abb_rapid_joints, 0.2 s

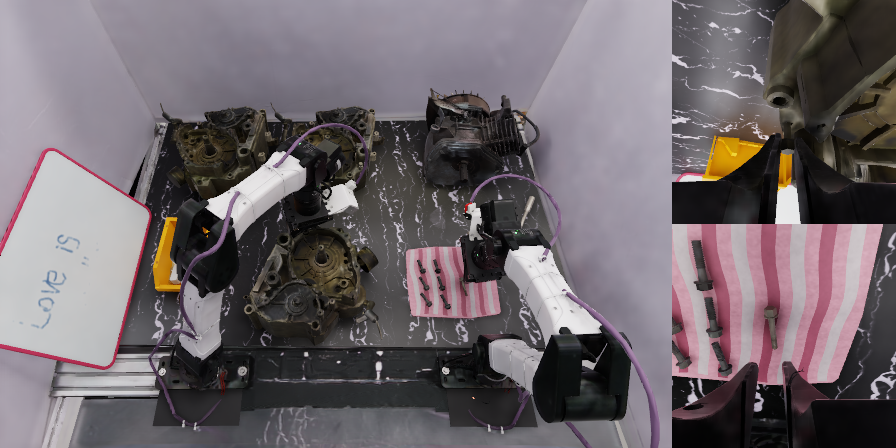R joints 3 63 40 -49 -3 -3, 198 -294 73, 32 4 -95, 11 -99 -1, 20. L joints -37 115 103 -80 -2 34, 290 116 122, -1 4 -100, -94 -34 0, 9. Camera -183 18 949, 51 0 -86, 0 -100 0
T_ROB_R: MoveAbsJ [2.8,63.2,40.0,-48.5,-2.7,-2.7], vmax, fine, tool0;
T_ROB_R: g_MoveTo 20.0;
T_ROB_L: MoveAbsJ [-36.9,115.1,103.4,-80.3,-1.5,34.2], vmax, fine, tool0;
T_ROB_L: g_MoveTo 9.1;

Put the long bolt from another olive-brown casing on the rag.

T_ROB_R: MoveAbsJ [3.8,63.8,40.4,-47.8,-2.5,-1.6], vmax, fine, tool0;
T_ROB_R: g_MoveTo 20.1;
T_ROB_L: MoveAbsJ [-36.0,116.0,104.8,-80.9,-1.4,26.9], vmax, fine, tool0;
T_ROB_L: g_MoveTo 0.0;
